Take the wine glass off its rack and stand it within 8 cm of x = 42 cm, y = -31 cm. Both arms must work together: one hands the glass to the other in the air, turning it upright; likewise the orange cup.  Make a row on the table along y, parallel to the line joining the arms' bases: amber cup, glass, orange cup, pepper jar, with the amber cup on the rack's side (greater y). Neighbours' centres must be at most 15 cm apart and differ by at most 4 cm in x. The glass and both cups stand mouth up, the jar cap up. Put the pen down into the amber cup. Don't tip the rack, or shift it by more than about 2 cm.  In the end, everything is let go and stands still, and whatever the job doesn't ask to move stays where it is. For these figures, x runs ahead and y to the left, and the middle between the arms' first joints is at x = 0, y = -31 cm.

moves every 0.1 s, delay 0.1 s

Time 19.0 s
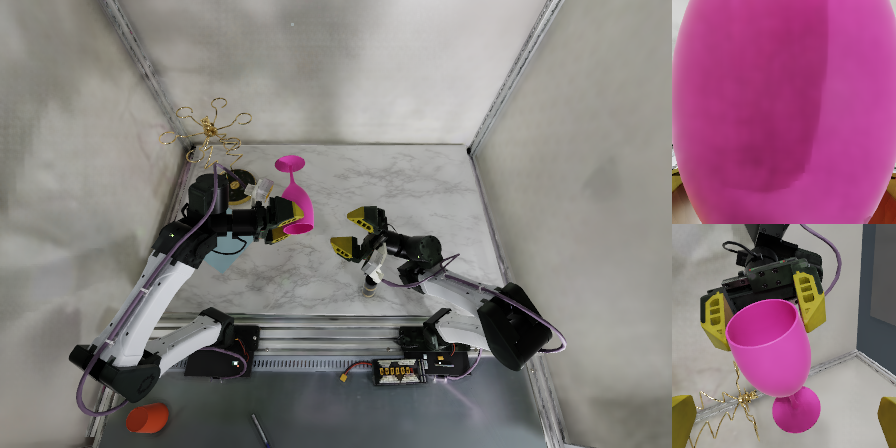C560 R505648336407463508538408514092 L493643333594534508534406502073

R499502501 L517492473480502508490
R499502501 L502496487489497505490
L493502497494494504490
L493501499497496503490
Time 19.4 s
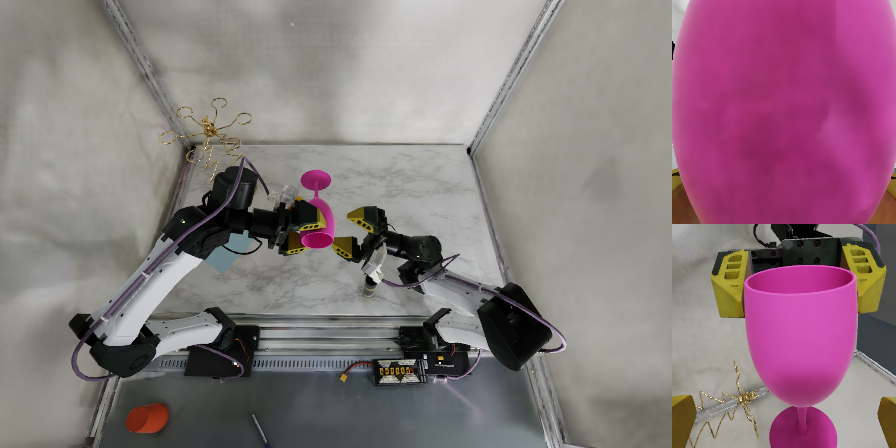C560 R505648336407463508538408514092 L497642328592539501539409513073

L494499498499497502490
L495497498
L496495498
L497494498
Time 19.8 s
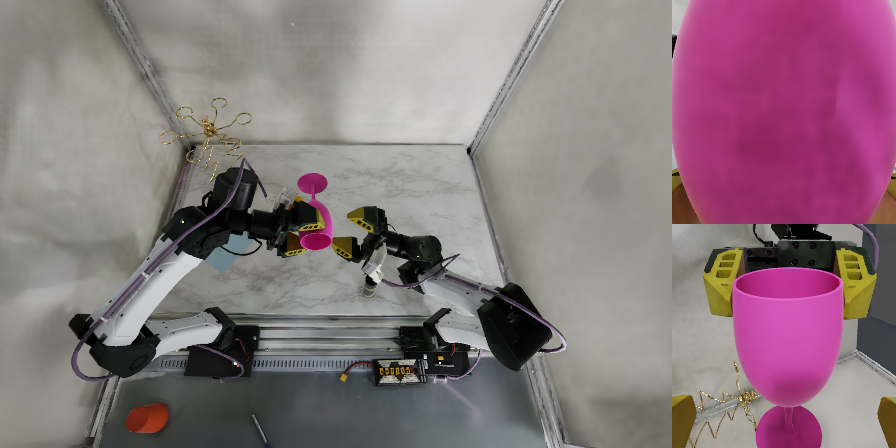C560 R505648336407463508538408514092 L496643328591541503540410516073

L498495498
L498496497
L499497498
L499498499
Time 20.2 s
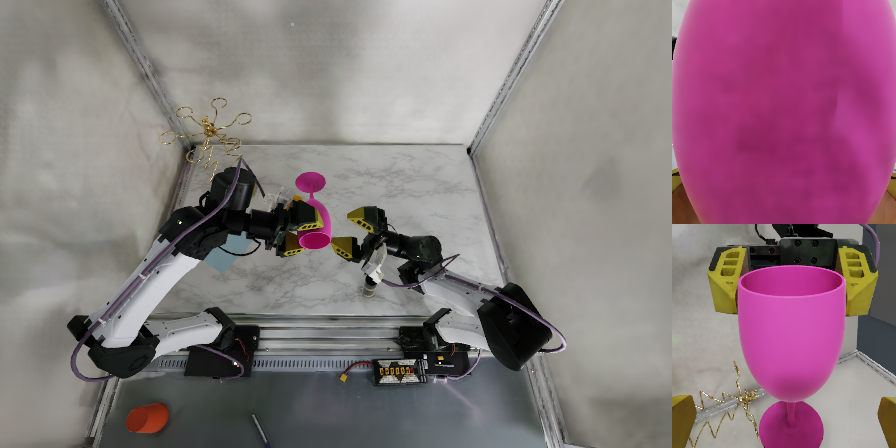C560 R505648336407463508538408514092 L496642328591541504540409515073

hold
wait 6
R488494506500501500500
R476487511501503500500
R464479511502502501500
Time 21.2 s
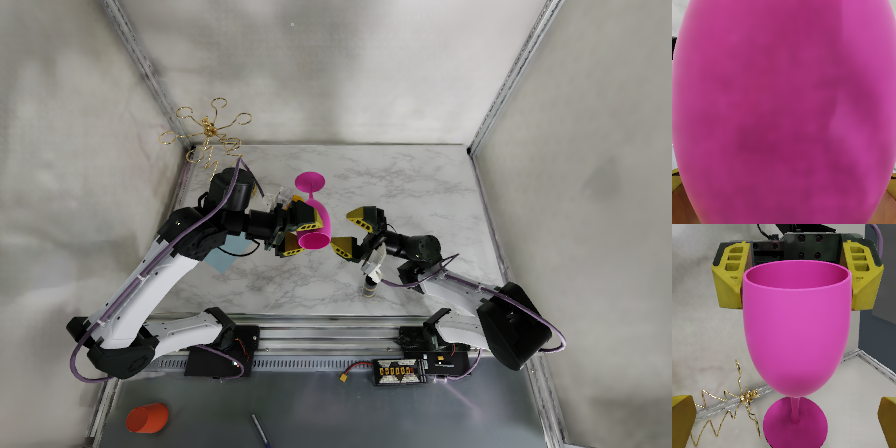C560 R501649338407465508536408515092 L496642328591541504540409515073

R459471507503501502500
R466474505503501502500
R473479504502502502500
R482484504502502502500
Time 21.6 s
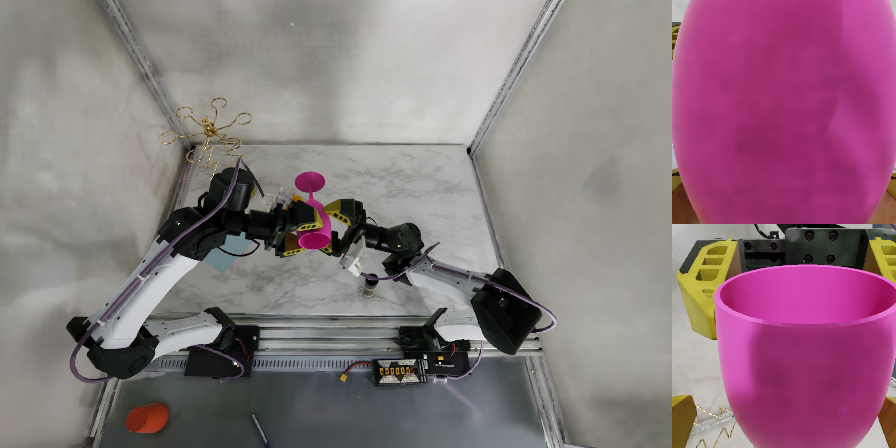C560 R490644338407465507536408514092 L496642328591541504540409515073

R487485502
R493486502502501502500
R496487501
R497488500502500502460
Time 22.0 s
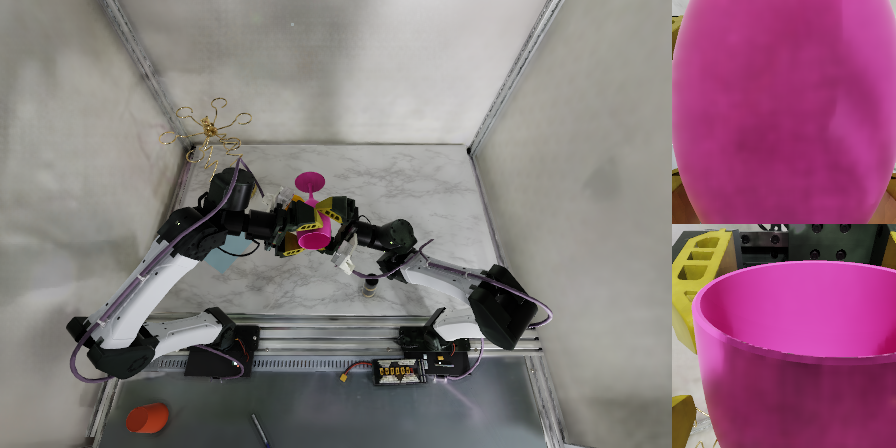C560 R488643339406465507535407513092 L496642328591541504540409515073

R497487500502500503460
R496491499501499501460 L502496501
R496492499501499501460 L502496501502501498490
R495492499501499501460 L502496501502501498490
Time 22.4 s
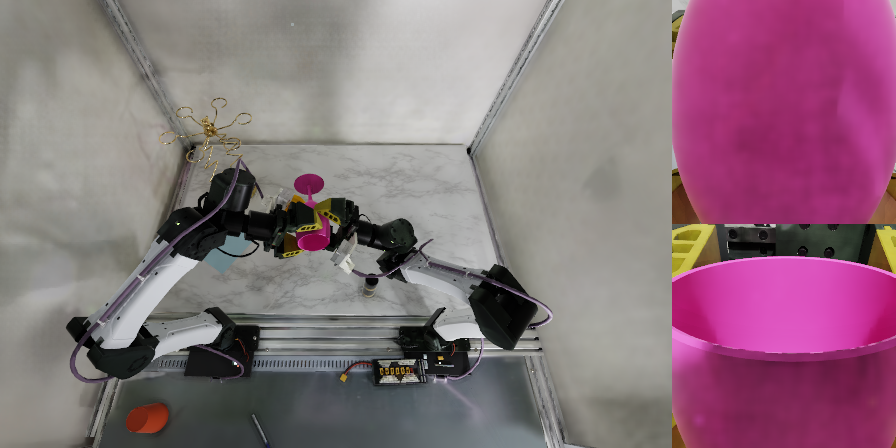C560 R488642339407464508536408512073 L495643327591542503541410516073

R496492499501500501460 L502497501
R496493499 L503497501
R497493499 L503498501
R497494499 L503498501
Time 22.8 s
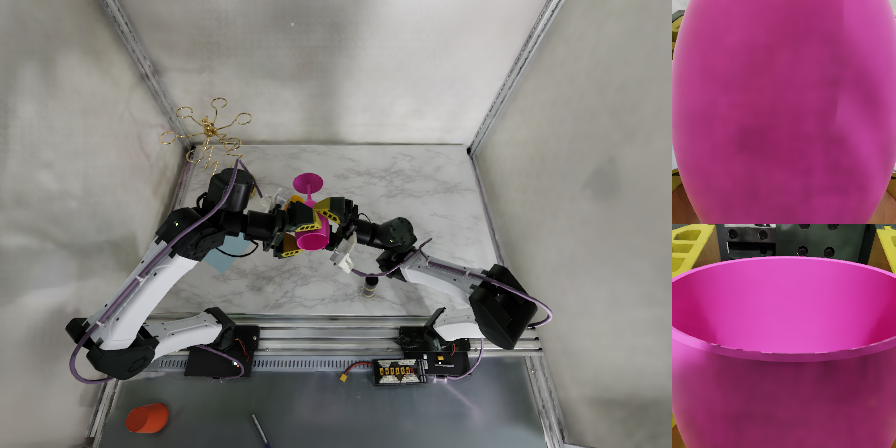C560 R488641339407465507536408512073 L495642327591542504541410516073

R497494499 L503498501
R497494499 L503498501
R497494499 L503498501
R497494499 L504498501
R497494499 L504498501
R498494499 L503498501501501498521
R498494499 L503498501501501498521
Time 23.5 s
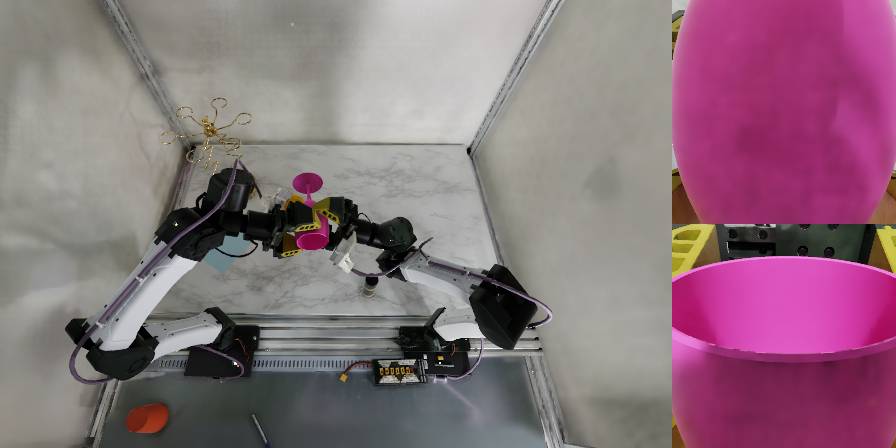C560 R487641339407465507536407512073 L495642327591541504540409515083

R498495499 L503498501501501498519
R501494500 L500502501
R502496501500500502490 L485500494498503501500
R502498501498499501490 L471496486496505502500
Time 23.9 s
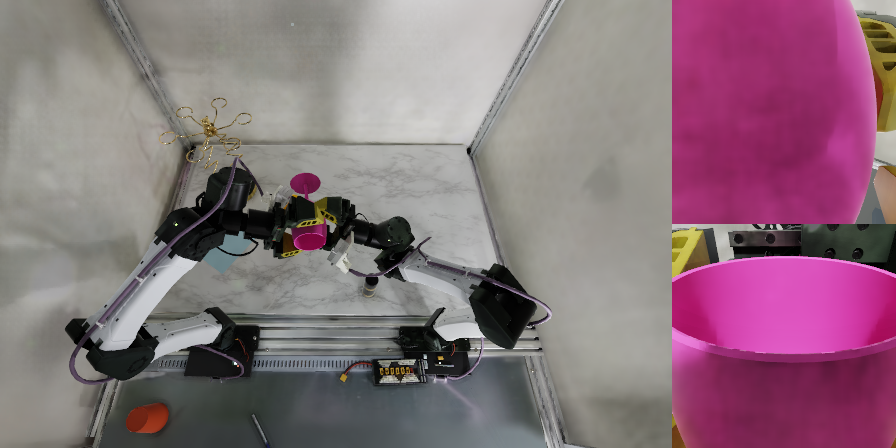C560 R487641339407465508536408513073 L494640327593538503537408512093

R505511515486500499490 L458492488497502503500
R509525528475501496490 L453491489497499505500
R512544546462502493490 L445510497495491511500
R516560560452504491490 L438529503491483515500
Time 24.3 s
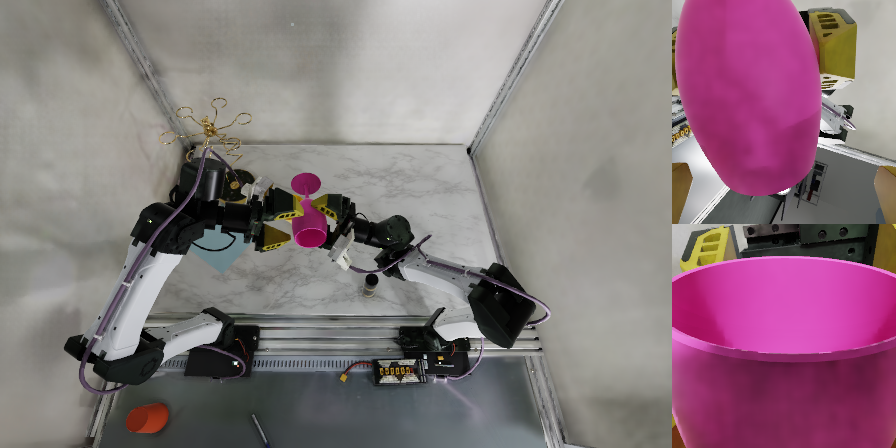C560 R489645348406469516534411530073 L479634331591539514538408510093

R517572564444506492490 L433554507486476521500
R518577561441506493490 L432566504484474523500
R519576558440508497490 L432573498483475525500
R521575557441509500490 L431578495483475527500
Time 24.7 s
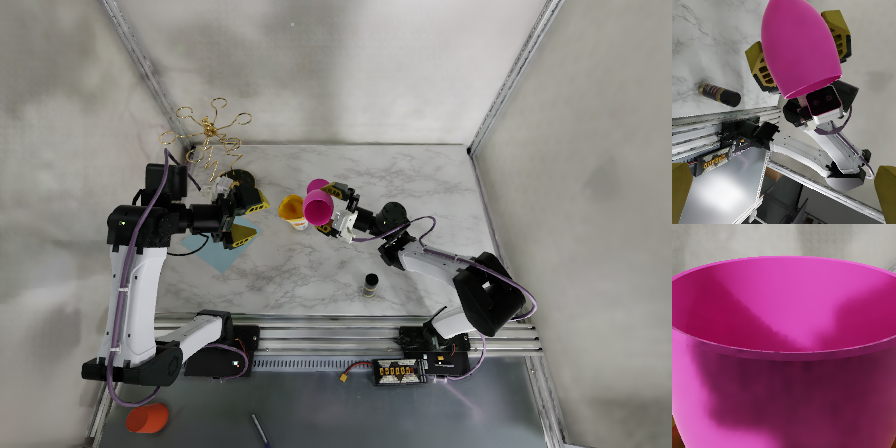C560 R493663365407488534533432565073 L461646339578553534546415526093

R521569556443511504490 L430578490482478528500
R519561555446512507490 L430577484481480527500
R516547551456511511490 L429573475479481526496
R514538547466510513490 L430570466478482525500
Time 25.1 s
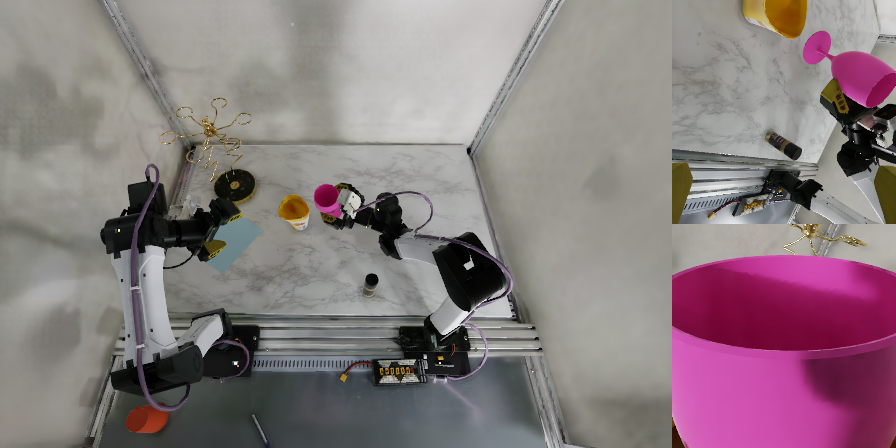C560 R499688385413511549546480586073 L435669342547575547556434550091

R511541529476507510490 L433564454476482522500
R508542515485504507490 L436561444474481520500
R505531504493502506490 L443555433471480515500
R504522500498500505490 L449551425470480512500
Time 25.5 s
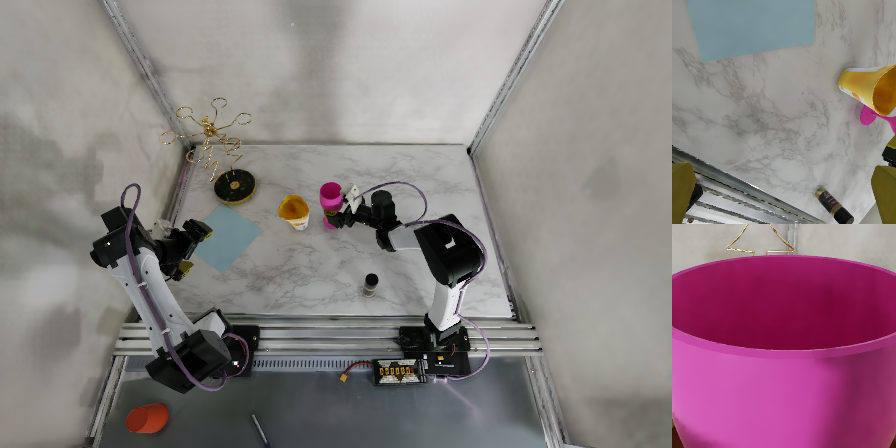C560 R500705391416520551552500585073 L410686332516589542550456574090

R505512498500500505490 L458543416469479506500
R505506497501499504490 L467539410469478502500
R506504496501499503521 L479532405470478496495
R506504495500499502521 L488529404472478490495
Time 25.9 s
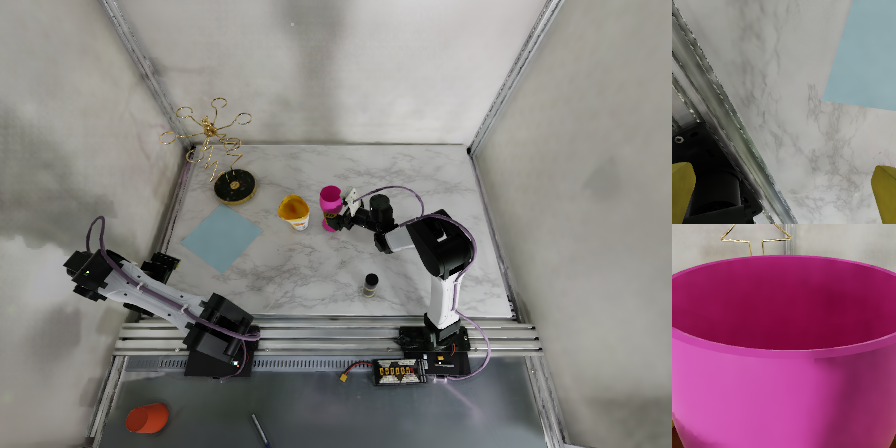C560 R500706392416518552552500585073 L393694312496596526528476593087

R506503495500499502519 L496523403476479487500
R506503495 L502521405481480484500
R517500485499498502500 L507517406486483486500
R528497476499496502500 L508513408489484488500
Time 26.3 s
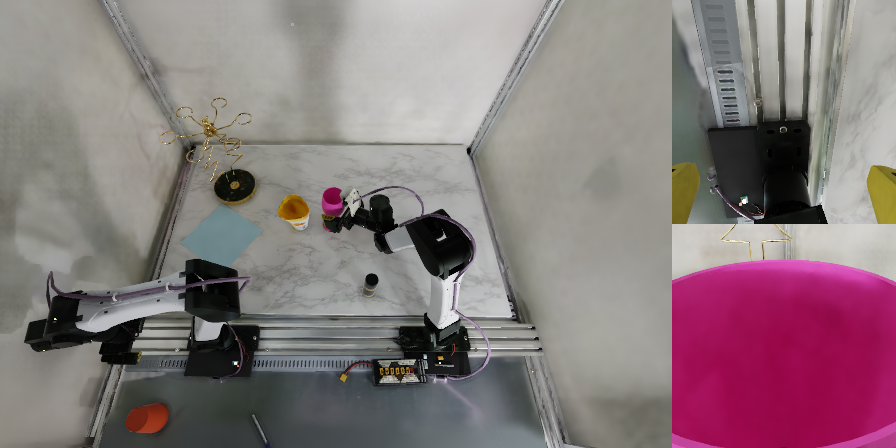C560 R500707391416519552552500585092 L386701281498600508495492600085

R542496467498496501500 L511508410492487493500
R546485464501495502500 L513507413494488496500
R541480459502491498500 L520508429497491496495
R535484455500488493500 L523507445499493496495
